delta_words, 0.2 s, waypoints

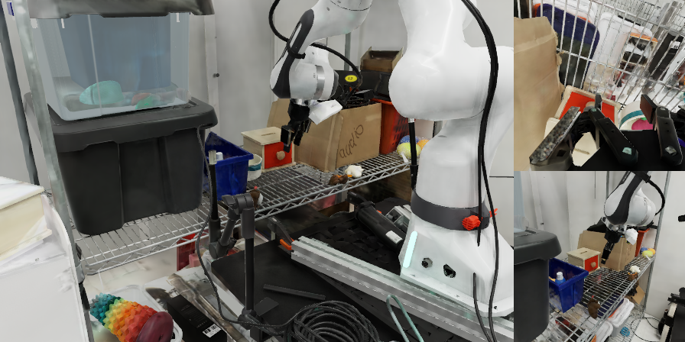R 109 453 1370, -15 96 25, -61 11 -78, 57. Camera 569, 0 37 93, 100 1 0

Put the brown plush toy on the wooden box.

R left 17 up 46 near 68 tipnear 1 cw 10 tipleft 1 open 16
